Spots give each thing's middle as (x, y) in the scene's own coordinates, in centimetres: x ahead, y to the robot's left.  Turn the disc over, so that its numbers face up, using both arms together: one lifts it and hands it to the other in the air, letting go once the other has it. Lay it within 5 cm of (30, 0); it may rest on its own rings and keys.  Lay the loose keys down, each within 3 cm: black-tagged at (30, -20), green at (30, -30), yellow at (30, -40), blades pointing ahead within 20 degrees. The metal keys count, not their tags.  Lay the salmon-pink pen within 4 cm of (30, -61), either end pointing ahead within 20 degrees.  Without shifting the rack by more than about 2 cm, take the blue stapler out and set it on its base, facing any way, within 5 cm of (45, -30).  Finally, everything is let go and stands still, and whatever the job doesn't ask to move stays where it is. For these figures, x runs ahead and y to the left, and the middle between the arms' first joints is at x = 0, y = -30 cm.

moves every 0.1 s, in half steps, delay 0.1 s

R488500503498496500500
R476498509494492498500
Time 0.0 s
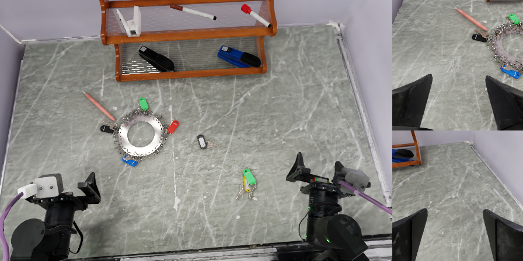C571 R576654283525507596597495475090 L420665275488528595599505511089

R445496519488482495493
R416488532486472495493
R378470548484460495488
R353458559484454499493
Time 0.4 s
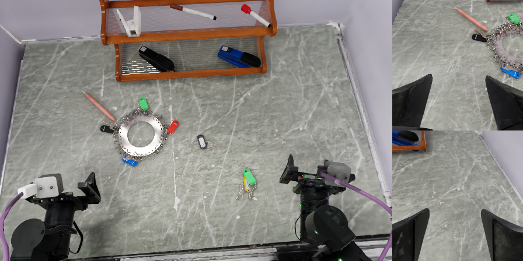C571 R569658285518518597598486485082 L420665275488528595599505511089

R335456564482450501491
R329462566478450501500
R329476562474452501500
R331490556470454497500
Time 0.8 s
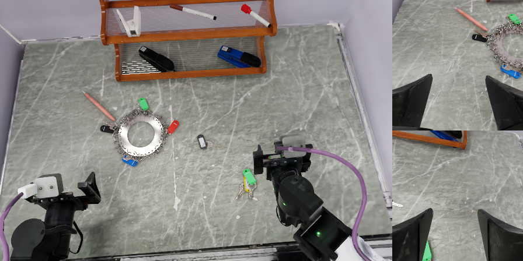C571 R546657294496531595597480511073 L420665275488528595599505511089

R335498550468456497500
R340506547466458496500
R348512541466460496500
R354516537466464494500
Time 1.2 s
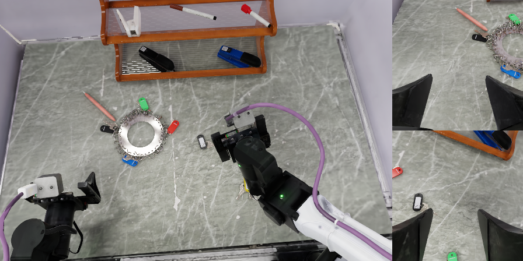C571 R522658304478547585592480534073 L420665275488528595599505511089

R360520531466466494500
R366522530468468495500
R379522526468472495500
R391522523470474495500
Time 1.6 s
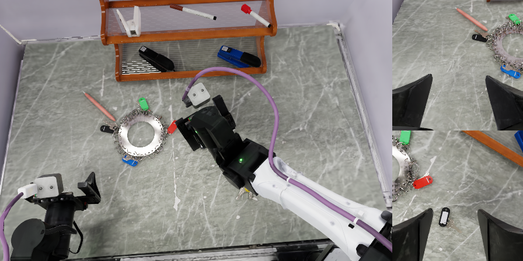C571 R501663311468561572585485551073 L420665275488528595599505511089

R401522517472476495500
R409522514474478495500
R415522510476480495500
R417520510476482495500
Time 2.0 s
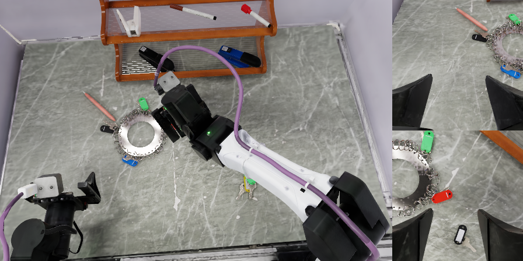C571 R486668316462571560579491561073 L420665275488528595599505511089

R419520510478482495500
R421518510478482495500
R432518507480484495500
R442516501480486495500
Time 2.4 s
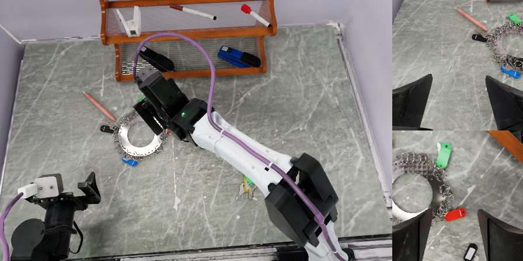C571 R474673321460577550575496566073 L420665275488528595599505511089

R458512494484488495500
R470504491488490495500
R485498487492492496500
R489492487496494498500
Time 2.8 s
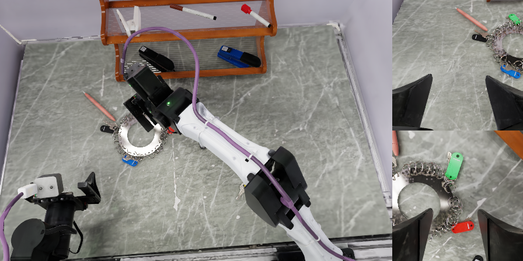C571 R468676323460581543572499569073 L420665275488528595599505511089

R490488490498494500500
R488486493
R486484495
R486484497
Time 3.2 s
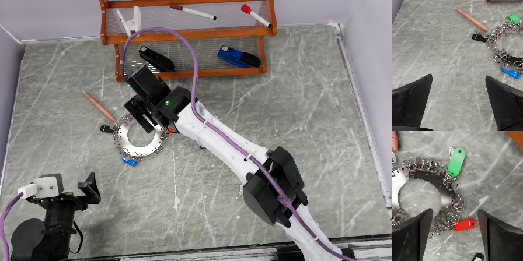C571 R469677322461583540572500570073 L420665275488528595599505511089

R486486499
R492492498
hold
hold
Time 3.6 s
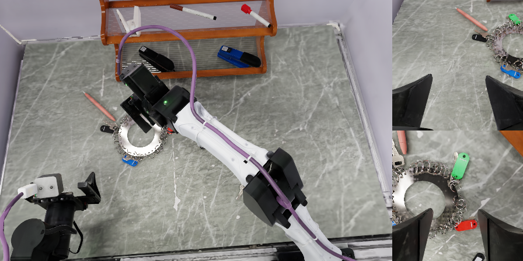C571 R467674321459582540570500571073 L420665275488528595599505511089

R502502502
hold
hold
hold
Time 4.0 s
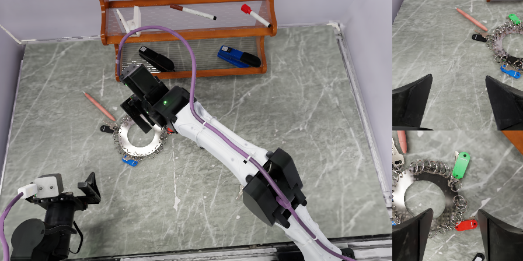C571 R467675321459582540570500572073 L420665275488528595599505511089

hold
hold
hold
hold
hold
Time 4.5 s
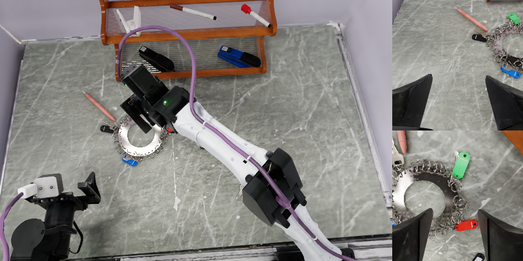C571 R467675321459582540570500572073 L420665275488528595599505511089

hold
R500506502
R500512500
R498528500
R496542500
R496556500
R498564498
R498562498
R498548498
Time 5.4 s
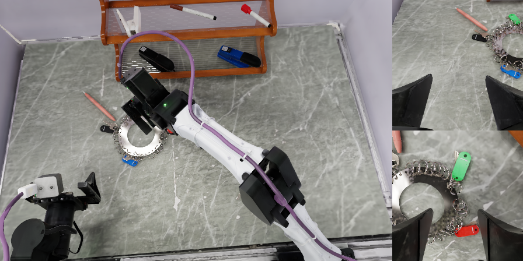C571 R466680322459582540570500572073 L420665275488528595599505511089

R498538498
R498534498
R498536498
R500538496
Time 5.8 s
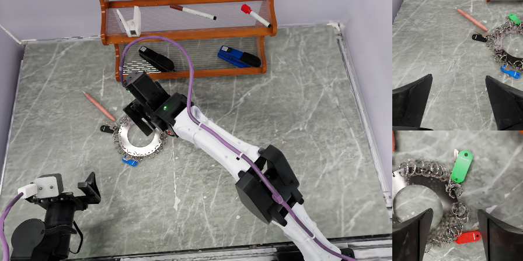C571 R466683322458581540570500572073 L420665275488528595599505511089

R500538494
R502536494
R502530494
R502526494
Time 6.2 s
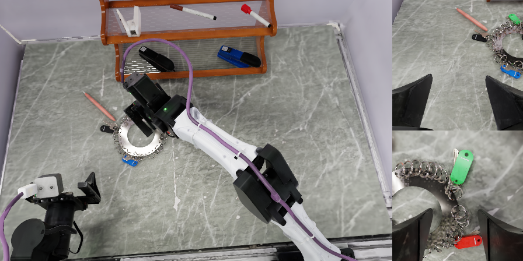C571 R466686322458581541570500572073 L420665275488528595599505511089

R502524492
R502524492
R504524492
R504518492
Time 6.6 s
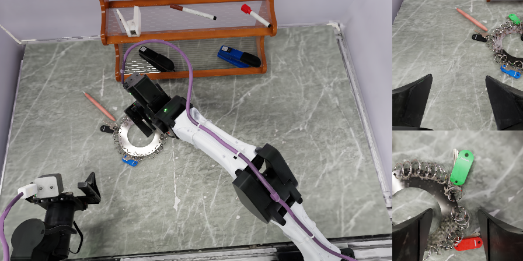C571 R465686322458581541570500572073 L420665275488528595599505511089

R506520490
R509520486494500494500
R511520484494500494460
R511518484494500494460
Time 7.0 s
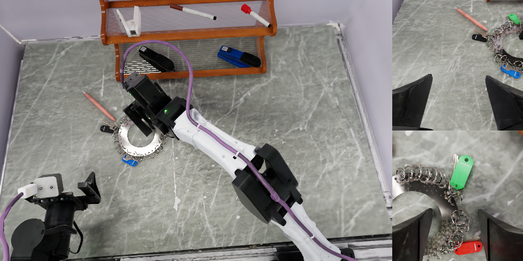C571 R464686323456579543570500572067 L420665275488528595599505511089

R513520485492500494460
R513520485492502494460
R515520483490502492466
R517524481490502490471
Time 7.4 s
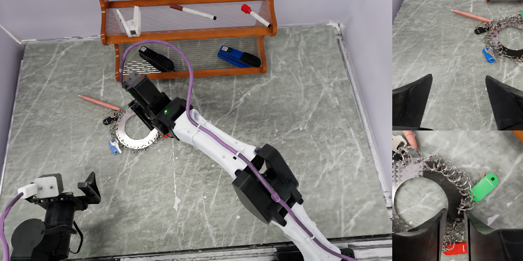C571 R464686324455578544570500572030 L420665275488528595599505511089

R517524483490500490471
R515522483490500492471
R515522483490500492490
R515522485492500492490
R515520485492500492490
R515520485492500492490
R515522485492500492490
R515520485492500492490
R515520485492500492490
R515520485492500492490
R515520485492500492490
R515520485492500492490
R515520485492500492490
R515520485492500492490
R515520485492500492490
R513518487492500494490
R513514487494500494490
R510502490496500496490
R508492492498500498490
R506472494
R506450494500500500490
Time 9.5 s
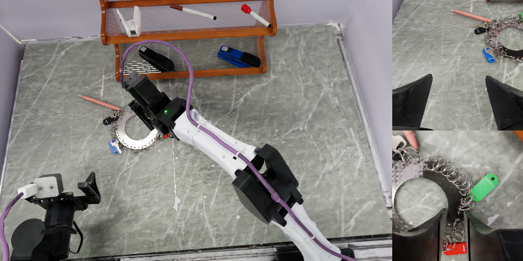C571 R464686324456578544570500571029 L420665275488528595599505511089

R508422494498502502490 L502494502498502496500
R506396494498504506490 L504490502498506492500
R508368496495510518490 L508476506497512482500
R504338502497514530490 L513456513497518474500
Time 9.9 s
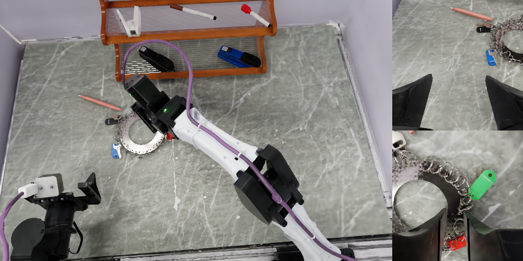C571 R468686320461584538571501570029 L419666274488530595599505511089

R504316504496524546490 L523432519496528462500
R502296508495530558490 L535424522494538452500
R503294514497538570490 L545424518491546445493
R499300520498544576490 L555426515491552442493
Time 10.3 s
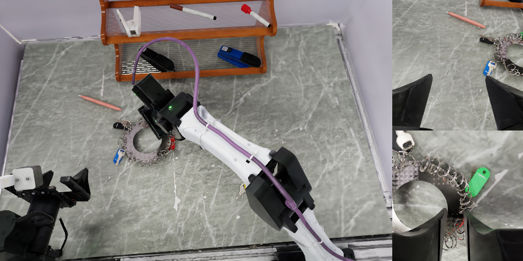C571 R474680311463589528578513561018 L418658277498533594599490505089

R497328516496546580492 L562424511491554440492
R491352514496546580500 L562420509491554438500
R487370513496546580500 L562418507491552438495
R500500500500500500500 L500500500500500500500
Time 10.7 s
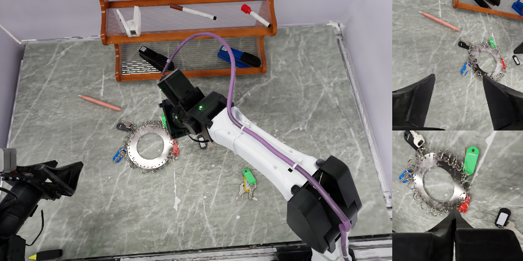C571 R482671304454585524586536537000 L421649281525537590592463489080

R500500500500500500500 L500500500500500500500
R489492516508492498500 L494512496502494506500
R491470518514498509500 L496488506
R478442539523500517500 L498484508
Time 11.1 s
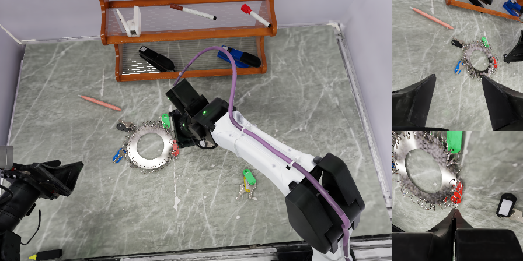C571 R487678298460590514589535528000 L422650280528538588590458489078

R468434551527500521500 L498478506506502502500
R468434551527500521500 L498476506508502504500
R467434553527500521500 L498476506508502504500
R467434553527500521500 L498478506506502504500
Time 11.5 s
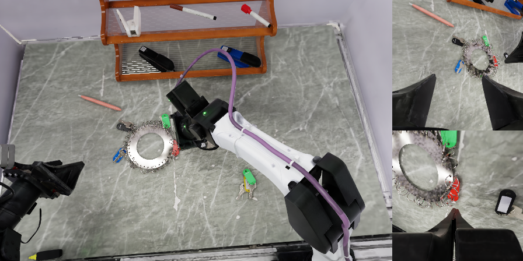C571 R487679297461591513590535528000 L422651281529538588590458489078

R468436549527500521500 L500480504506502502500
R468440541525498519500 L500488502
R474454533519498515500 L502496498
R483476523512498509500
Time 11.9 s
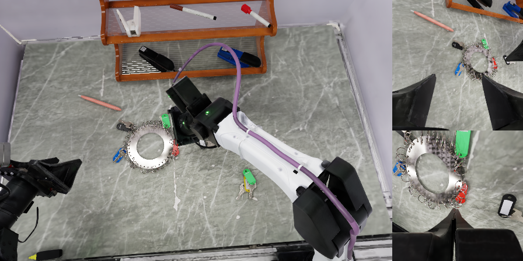C571 R484672300455587520587538531000 L422648282528537589591459488078

R491498514
R500510504
R504514498
R504516498
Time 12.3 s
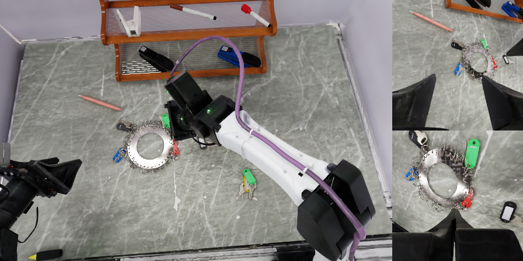C571 R482669303451584524585540534000 L422648281529536589591459487078

R504516498
R502512500498502494514
R500510502500502492508
R494502506507500484519
R490500506511500478510
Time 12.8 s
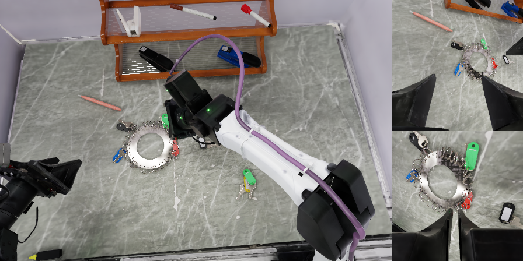C571 R482668304452583526586539534010 L422648281529536589590459487078

R486502507515498471527
R482504501518498465519
R484512501516498463525
R490520504516500463514
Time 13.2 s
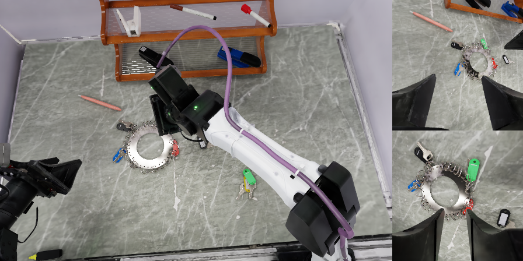C571 R477664308458584535588528538039 L422648281529536589590459487078

R498526506512500465518
R502530506512502467509
R502530504507502470512
R504528500507500474506
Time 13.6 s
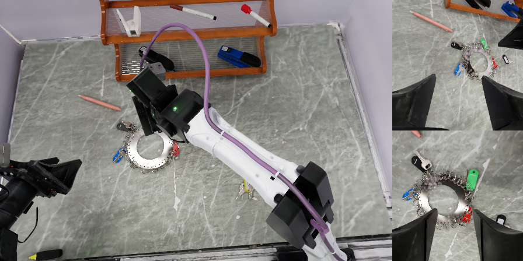C571 R473664311467584543590514540059 L422648281529536589590459487078

R504524496505500478506
R506524494503500482500
R506522492501500486500
R506522490499500488500
